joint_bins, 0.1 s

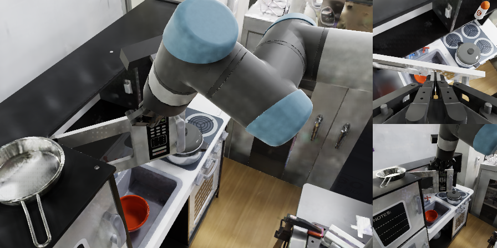R joints -183 -100 106 -123 -104 25, 516 44 356, 43 -27 -86, -53 -85 0, 1. Camera 279 425 772, 29 -66 -70, -91 -41 0

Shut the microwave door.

126 130 127 127 130 123 1
